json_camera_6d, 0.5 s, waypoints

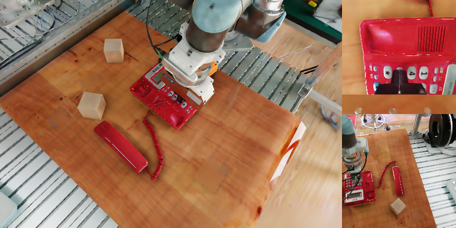R 29 -45 718, -15 40 90, -75 -64 15, 0. Camera 653, 3 -49 -87
{"arm": {"position": [0.029, -0.045, 0.718], "rotation": [-0.638, 0.660, -0.397, -0.755, -0.637, 0.155], "gripper": 0.000}}

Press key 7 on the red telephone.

{"arm": {"position": [0.026, -0.059, 0.693], "rotation": [-0.637, 0.661, -0.397, -0.756, -0.637, 0.151], "gripper": 0.041}}
